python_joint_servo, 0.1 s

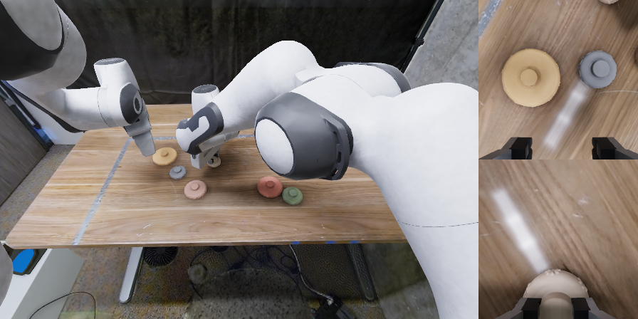R joints 32 55 0 -81 1 136 16, 613 131 28, 0 1 -100, 87 -50 0, 21. L joints 11 25 -2 -118 1 144 113, 582 346 121, -1 0 -100, -86 -51 1, 44. Camera 20 37 629, 69 0 -72, -2 -100 -1
right.servo_j([0.551, 0.969, 0.003, -1.406, 0.013, 2.381, 0.279])
right.gripper.move(0.021)
left.servo_j([0.184, 0.444, -0.028, -2.066, 0.015, 2.505, 1.980])
left.gripper.move(0.044)

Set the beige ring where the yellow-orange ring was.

right.servo_j([0.557, 0.976, 0.000, -1.393, 0.002, 2.371, 0.287])
right.gripper.move(0.000)
